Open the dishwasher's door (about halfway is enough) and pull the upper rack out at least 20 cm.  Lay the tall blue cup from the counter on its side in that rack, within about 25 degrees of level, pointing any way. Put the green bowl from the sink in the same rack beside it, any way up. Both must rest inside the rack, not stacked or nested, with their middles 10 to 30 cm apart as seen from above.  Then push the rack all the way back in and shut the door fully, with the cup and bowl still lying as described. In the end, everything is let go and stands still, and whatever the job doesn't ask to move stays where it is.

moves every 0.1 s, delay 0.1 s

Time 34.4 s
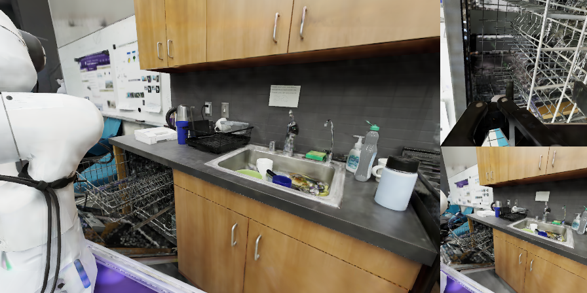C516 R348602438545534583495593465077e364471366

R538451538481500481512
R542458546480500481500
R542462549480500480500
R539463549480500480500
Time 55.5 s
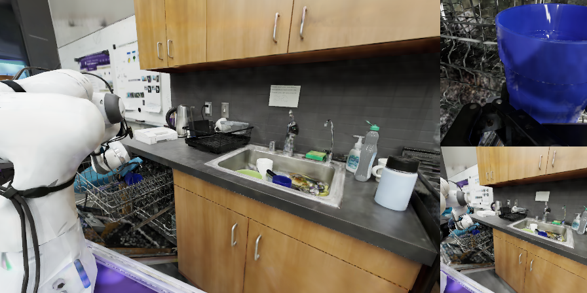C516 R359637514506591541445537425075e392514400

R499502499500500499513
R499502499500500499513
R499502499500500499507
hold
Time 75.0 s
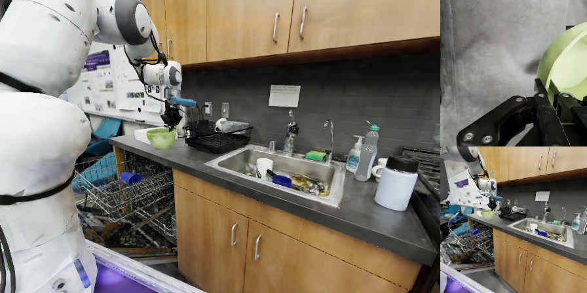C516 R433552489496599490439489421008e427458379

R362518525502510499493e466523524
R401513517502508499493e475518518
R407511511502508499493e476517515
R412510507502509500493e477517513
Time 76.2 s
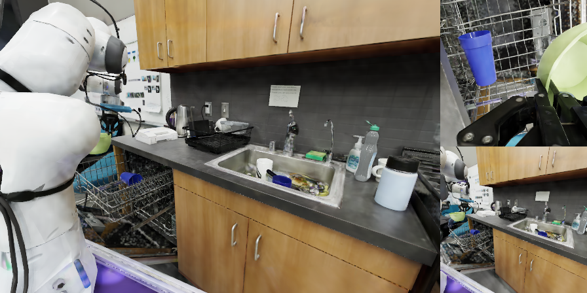C516 R351561490490599489428485432008e405470389

R502499507502503499493
R502499505502503499493
R502499505502503499493
R502499504502502499493
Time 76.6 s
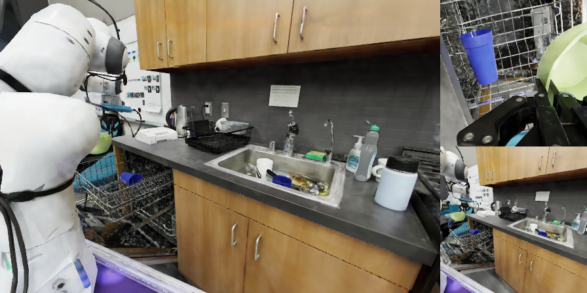C516 R351561491491599490427486433008e406470389

R501499503
hold
hold
hold
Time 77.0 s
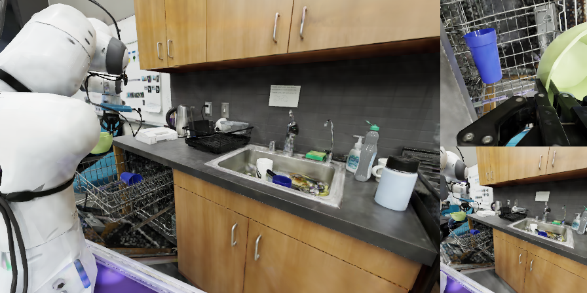C516 R351560492491599491426488434008e406470389

hold
hold
R500516499
R500530499
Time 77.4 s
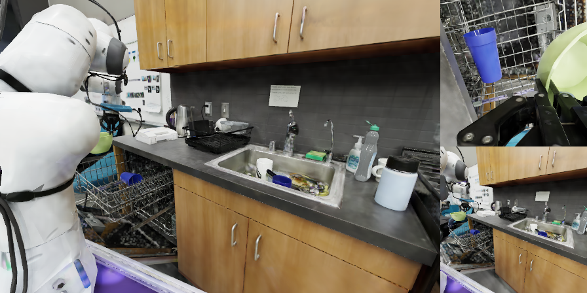C516 R351561492491599492426487434008e406471390

R500544498
R501539497
R502541497
R503540498
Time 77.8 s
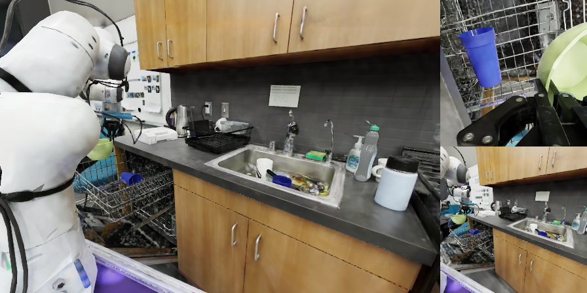C516 R350573492490599491426487434008e406475392

R504543498
R505535498
R505537498
R505539498
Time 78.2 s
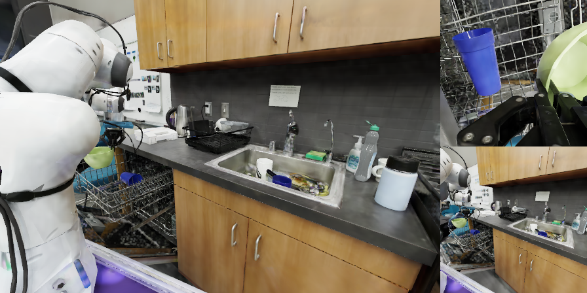C516 R350584492489599491426486434008e406480395

R505544499
R505536498
R504538499
R503540499
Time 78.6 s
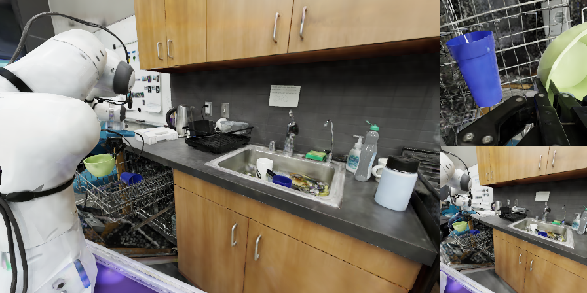C516 R350595492489599491426485434008e406484397

R503544500
R503536501
R503537502
R502535504
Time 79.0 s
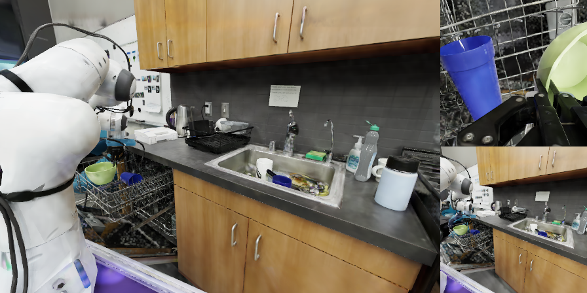C516 R351608491489599490426485435008e405491399

R502534505501500497493
R502532505501499497493
R502527505501499497493
R502522506501499497493
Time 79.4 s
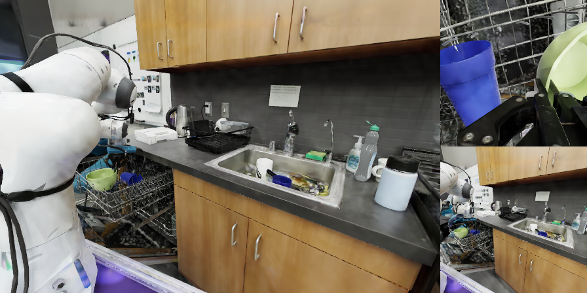C516 R351616490489599490426485435008e405496401

R502518506502499497493
R502514506502499498493
R503511505501499498493
R503510504501499497493
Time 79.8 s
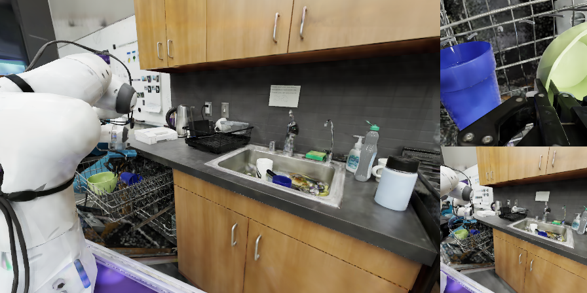C516 R350621491489599491425485435008e404500401

R503510504501499497493
R503509504501499497493
R503509504501498497493
R503509504501498497493
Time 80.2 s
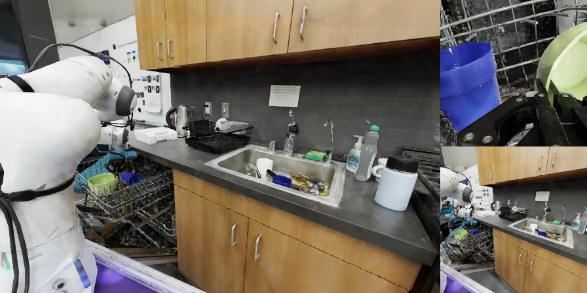C516 R350624491488599491425485435008e404502402

R504507503501498497493
R504505503501498497493
R504503503501498497493
R503502503501498497493
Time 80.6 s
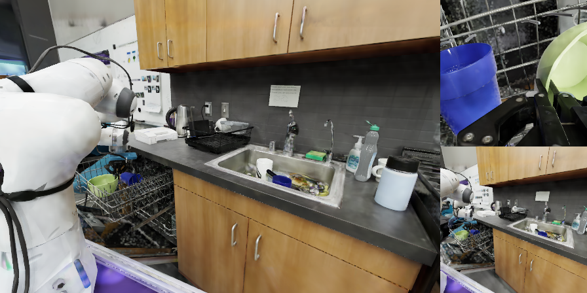C516 R350625491488599490425485435008e403503402

R503502503501498497523
R503502503501498497523
R503502502501498498521
R502502500500499499512
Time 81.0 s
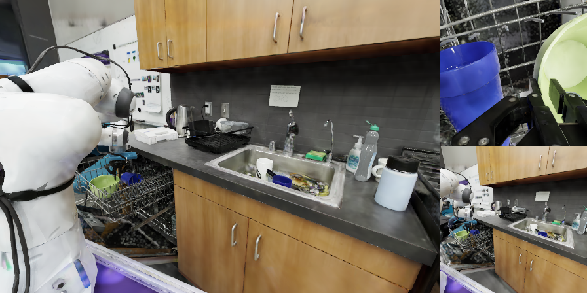C516 R351625492490599492425487435028e403503402

R502502499
R502502499
hold
hold
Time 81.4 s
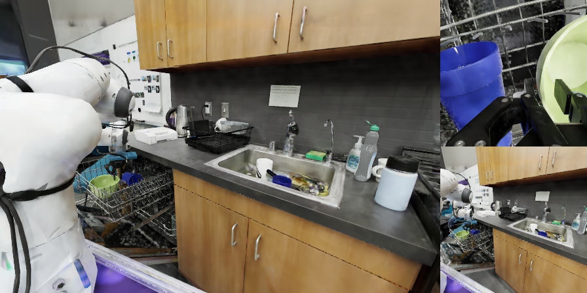C516 R351625492492599492426488434031e402503402

R499500498
R499499498
R499499499
R499499499
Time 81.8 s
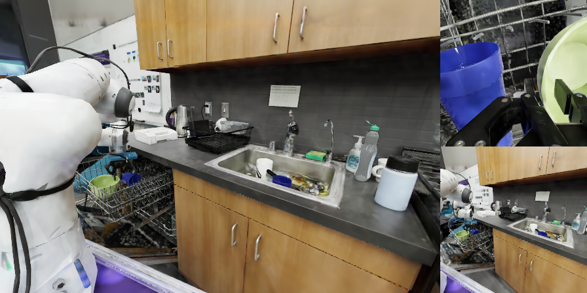C516 R351626492491599492426488434031e402503402

hold
hold
hold
hold
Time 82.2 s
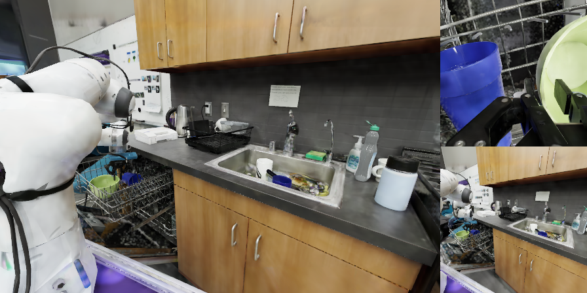C516 R351625492491599492426487434031e402502401

R500482499
R500465499
R500443498504499496500
R501426496509497493500
R500431481514496488470
R501442466517496484470
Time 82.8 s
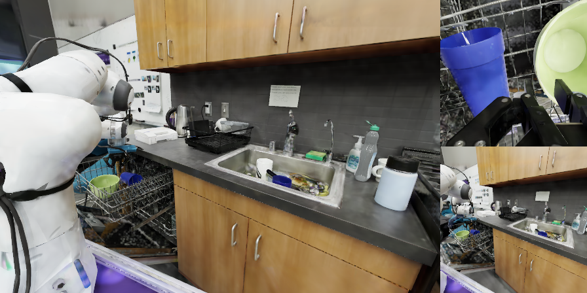C516 R350612495492600496427491432029e401495400

R501466450520497481474
R501483440521498481484
R505492448516499486493
R505495447516498488500
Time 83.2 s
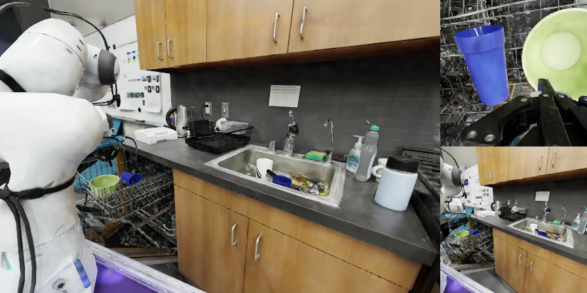C516 R346603485510598515432518429001e394477390

R505493449518498488500
R505492459515498491500
R499492453516498491500
R496491450517497490500
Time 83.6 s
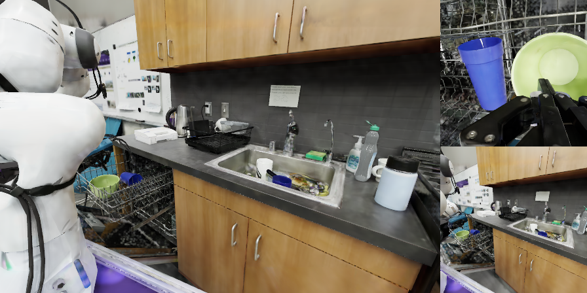C516 R346603475521593529437536431001e385470382

R497492458515497493500
R494493453515497493500
R493494450516496492500
R497494459513497494500
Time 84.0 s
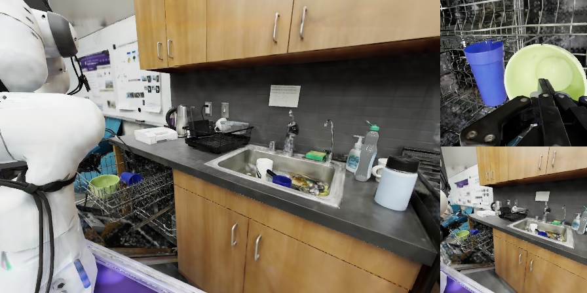C516 R344603465529585544444553436001e376466373

R496495454514497492500
R496494452516497490500
R498493461514497492500
R496498459516496491500
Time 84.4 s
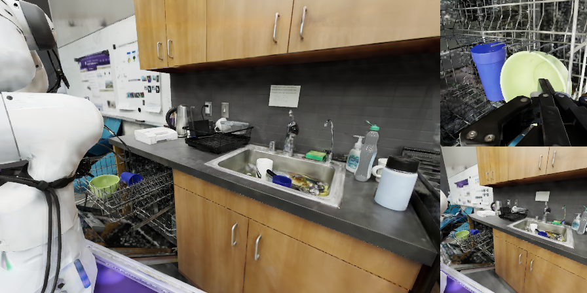C516 R341603454537574556452567443001e369465365

R497502461517495490500
R500515467520495488500
R500529472521494487500
R500542483521493488500
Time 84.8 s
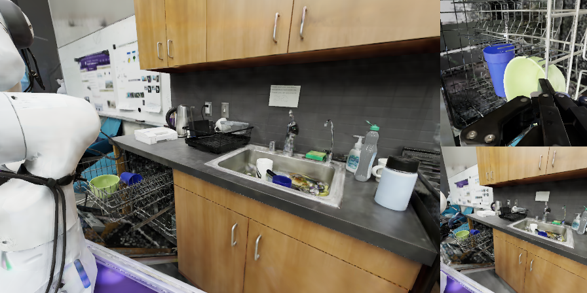C516 R341605445544559568464581454001e361469358

R500548494519493489500
R498546503517493491500
R496541508513494494500
R495534510510494497500
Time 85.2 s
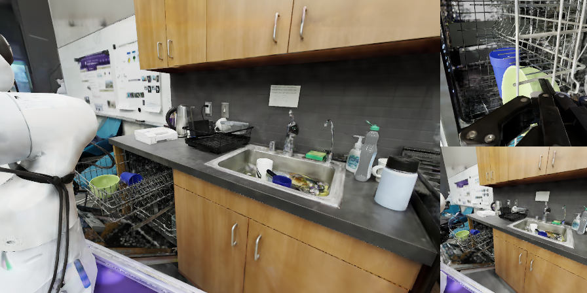C516 R343615441547543577475590465001e351480355

R494528509508495499500
R494522508507495500500
R494518505506495500500
R493516503505495500500
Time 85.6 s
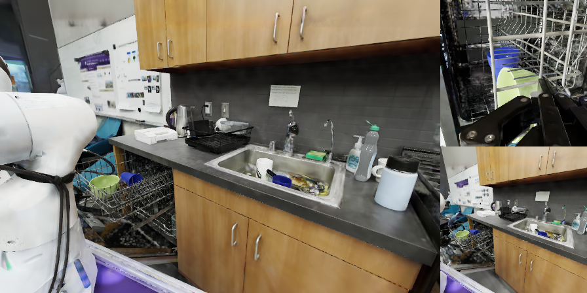C516 R344623444548535580480594471001e346491355

R493514502504495500500
R494514501504495501500
R495514501504495501500
R495513500503496501500
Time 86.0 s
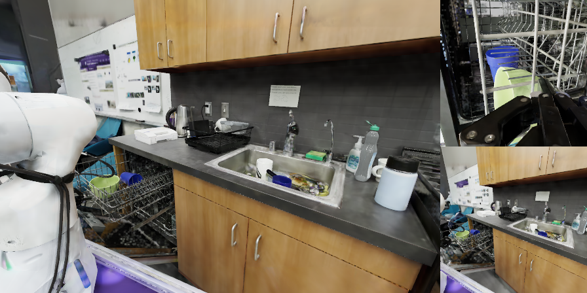C516 R344626445548532581482595473001e345495355

R495510500503496501500
R494507499502496502500
R494505498502496502500
R494504497502496503500
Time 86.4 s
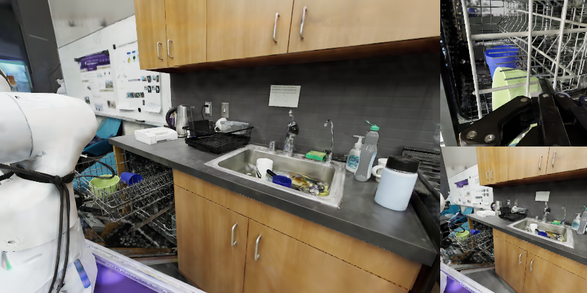C516 R344628446548531582483595474001e344498355

R495504497501496503500
R496504497501497502500
R498504497
R500503497
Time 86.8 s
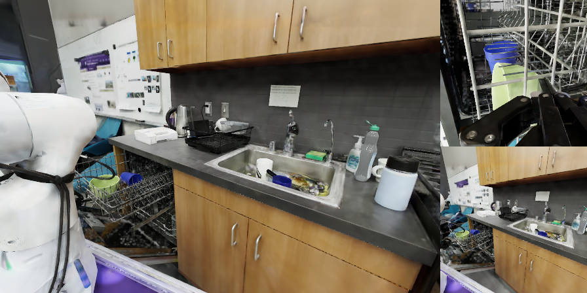C516 R343629445545530584482595475001e344499355

R501501498
hold
hold
hold
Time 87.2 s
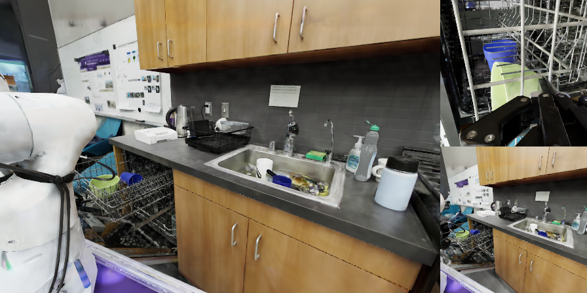C516 R343629445545530584482595476001e343499355

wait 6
R502499503
R504500507
R505500508
R506501509
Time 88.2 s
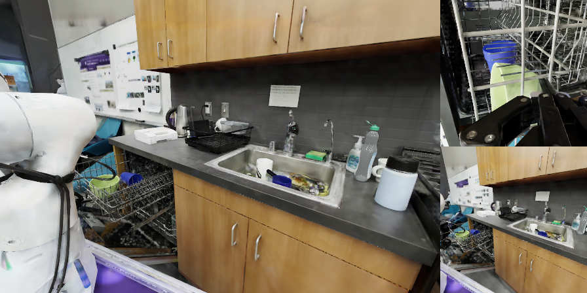C516 R343629446545530584482595475001e344499355

R505501508
R504501507
R504501506
R504501506
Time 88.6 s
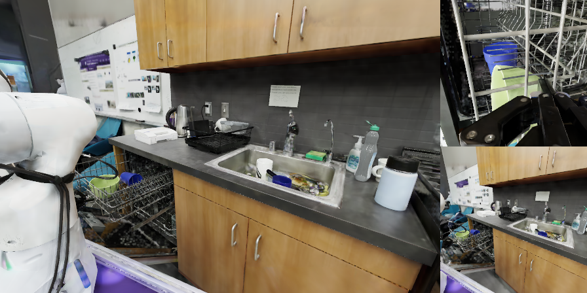C516 R345629447545531584482595475001e344499356

R506501509
R508501511
R512501517
R516500522
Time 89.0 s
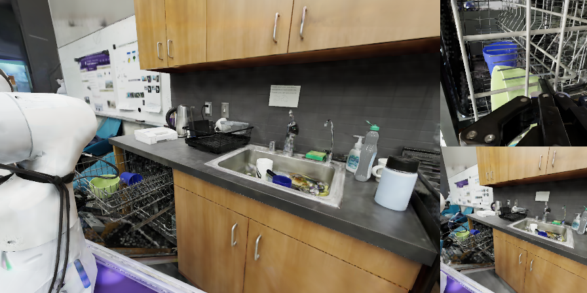C516 R345629448545531584482595475001e345499357

R521500528
R524500532
R528500537
R530500540
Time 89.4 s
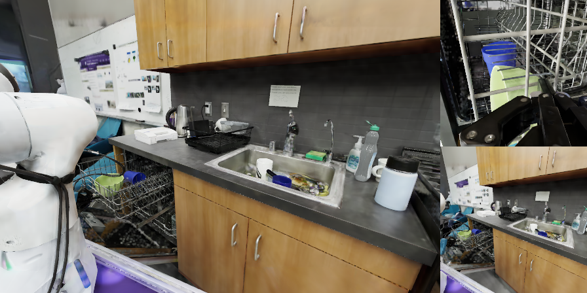C516 R350629455544532584481595474001e346499360

R532501543
R533501546
R532502547
R531503548
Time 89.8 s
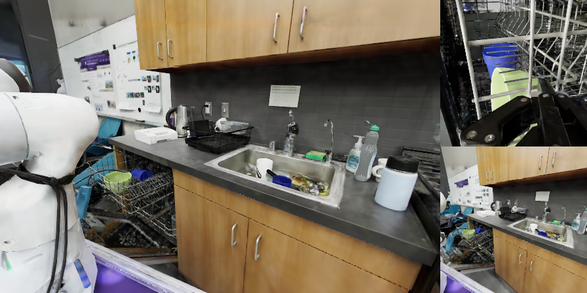C516 R358628463544533583481594473001e349499365

R530503549
R530503550503500499500
R530503550503500499500
R530503551503500498500
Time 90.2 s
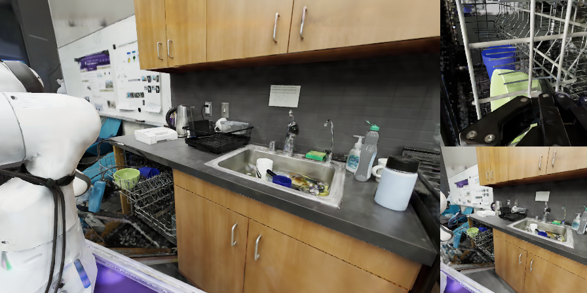C516 R367628475545534583480594472001e353501371

R530503551503500498500
R530503551503499498500
R530503552503499498500
R530503552503499498500
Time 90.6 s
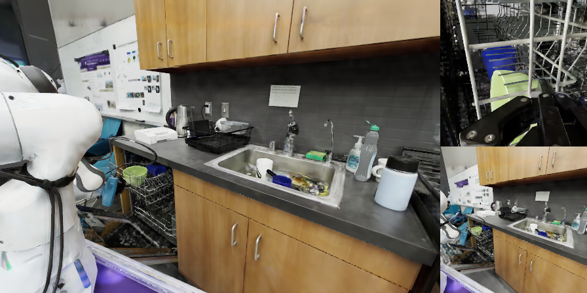C516 R376628486545534583480594472001e358504377

R529503552503499498500
R529503552503499498500
R528503551503499498500
R527503550503499498500
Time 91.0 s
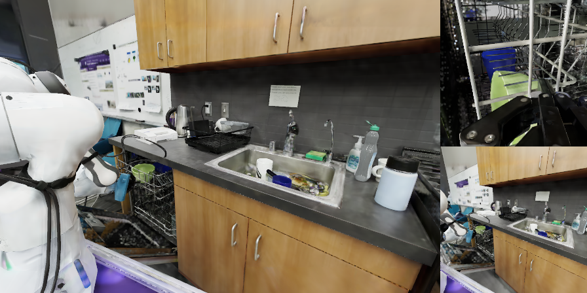C516 R383629495545534583479594473001e362507382

R524503546503499497500
R521503543502498497500
R517503538502498496500
R514503534502498496500
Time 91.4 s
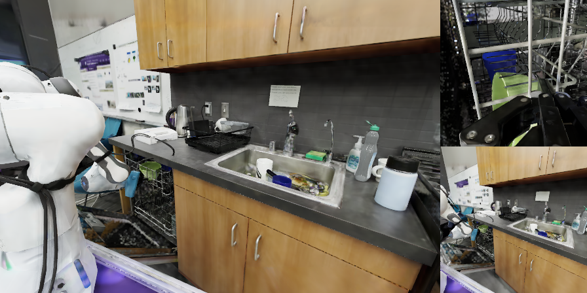C516 R392629506545534583478594474001e368511388

R510503530502498496500
R508503527501497496500
R506503524501497496500
R505503522501497496500
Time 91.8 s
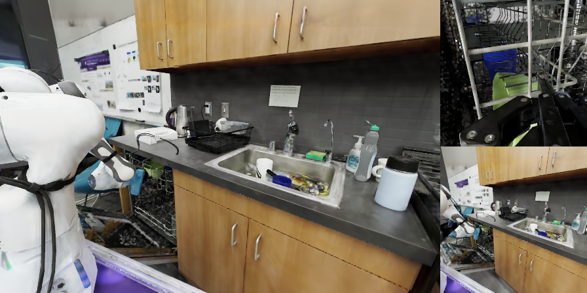C516 R395629511545533583478594474001e371513390

R503503521501498496500
R503503519501498496500
R502503518501498496500
R501503517501498497500
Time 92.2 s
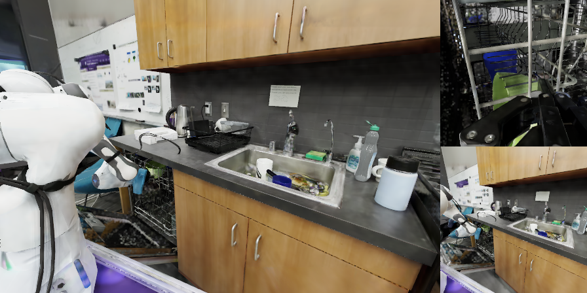C516 R397629513546533583478594475001e373514391

R500503517501498497500
R500503517501498497500
R500503516501497496500
R500503516501497496500
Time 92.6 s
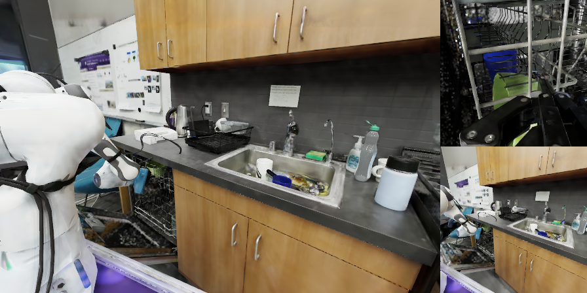C516 R398629514546533583478594475001e373515392

R499503515500497496500
R499503514500498497500
R498503513500498497500
R497503513501498497500
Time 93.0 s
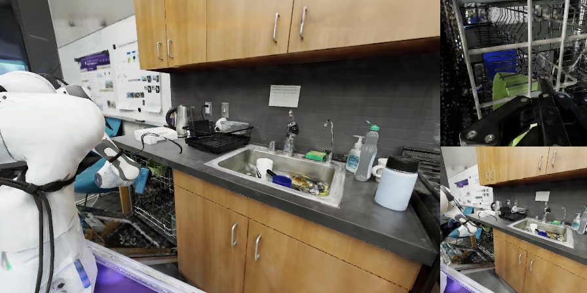C516 R399629515546533583478594474001e374515392

R497503512501498496500
R497503512501498496500
R497503511501498497500
R497502509
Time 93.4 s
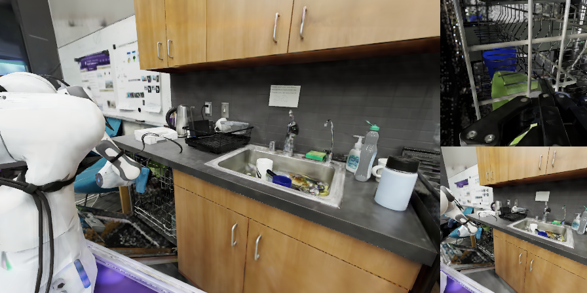C516 R398629516545533583481594473001e375517392

R498500507
R500500500500500500500
R500500500
hold
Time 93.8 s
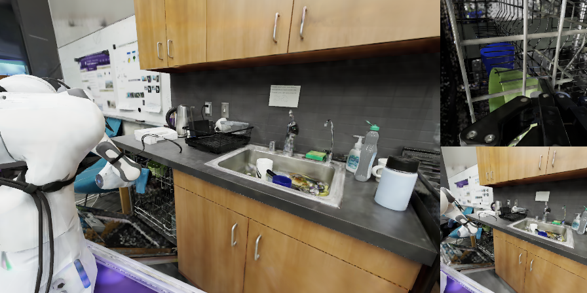C516 R398630516544532584482595473001e375518392

hold
Re500499500
R500500500e500500500
Re500500500
Re500500500
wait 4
R492501496e497498498
R468503483501501503500e488493493
R433506460502501506500e475485484
R392508428502501508500e460473471
R408505432501501506500e463473473
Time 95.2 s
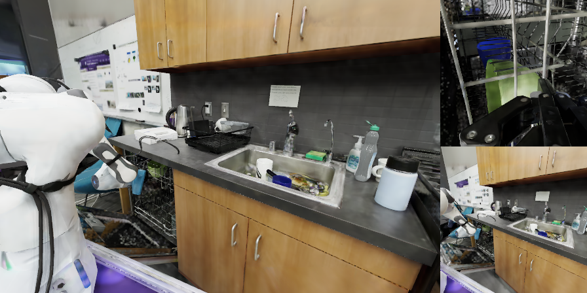C516 R385633512543533584476594475001e371517390

R391499401500501506500e455461462
R431494422499501503500e469464472
R411489390498500504500e465452462
R441487413498500502500e475458471
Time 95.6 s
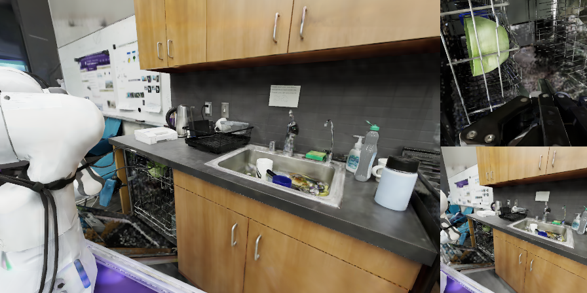C516 R354635491540534585471593476001e361513381

R418480374498498502500e469449457
R444480401e477457465
R427471363498495501500e473448452
R453474396499496500500e482456462
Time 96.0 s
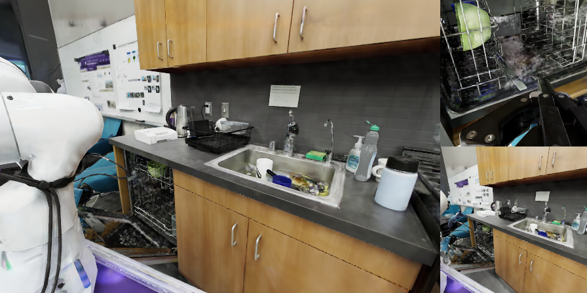C516 R330633463538537585470592474001e353505372

R446463365499493499500e481449451
R469468400500494499500e488458463
R466459377501491499500e489452455
R471451368502489498500e491450450
